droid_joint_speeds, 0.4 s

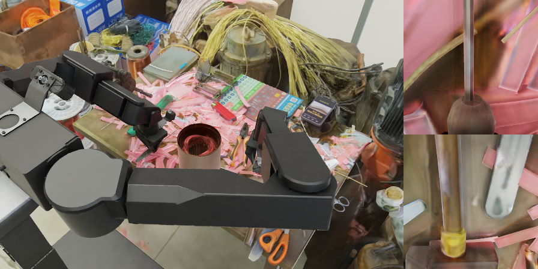R joints -95 56 112 -97 81 24 -70, 441 -326 144, -1 0 -100, -26 97 1, 58. L joints 63 -18 -94 103 95 81 -57, 365 48 16, -1 0 -100, -9 -100 0, 19. Camera -156 -570 930, 54 42 -73, 61 -79 0

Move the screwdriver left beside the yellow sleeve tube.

[0.00, 0.00, 0.00, 0.00, 0.00, 0.00, 0.00, 0.42, 0.00, 0.00, 0.00, 0.00, 0.00, -0.01, 0.00, 1.00]
